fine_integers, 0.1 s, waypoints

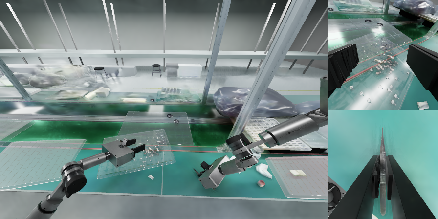R 576 -200 29, 29 24 -93, 64 -77 0, 8. L 695 144 126, 67 -63 -39, -61 -77 18, 72. Base. Camera 291 -1 639, 82 0 -57, 0 -100 0
57607,-19990,2945,-27846,-10074,-5456,825,69516,14358,12562,21838,-6148,13351,7188,0,0,0

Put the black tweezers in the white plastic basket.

57619,-20807,4073,-27767,-10171,-5449,226,69506,14406,12559,21788,-6130,13316,7188,-1,0,4
